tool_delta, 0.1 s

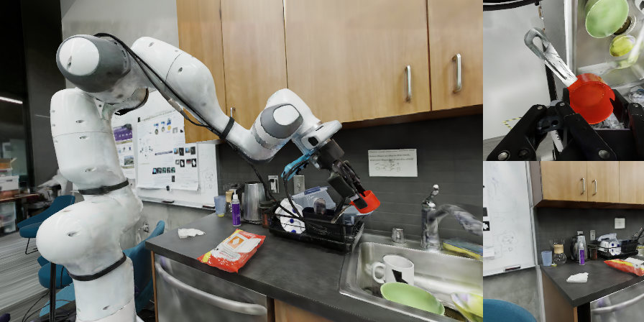R 290 120 470, 52 83 -19, 60 -20 77, 52. Camera 524, 0 2 100, 100 6 0

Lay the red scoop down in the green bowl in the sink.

R495506503499498499460
